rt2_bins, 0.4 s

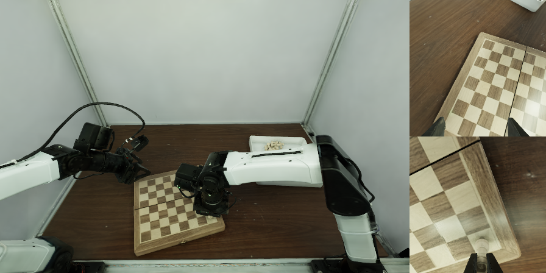R 160 -10 66, 16 2 -99, -12 -99 -4, 12. L 268 216 162, 44 -60 -67, -80 -61 1, 60. Camera -177 6 656, 78 0 -63, -1 -100 -1

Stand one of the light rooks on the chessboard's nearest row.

0 128 128 128 128 128 128 182 128 128 128 128 128 128 92
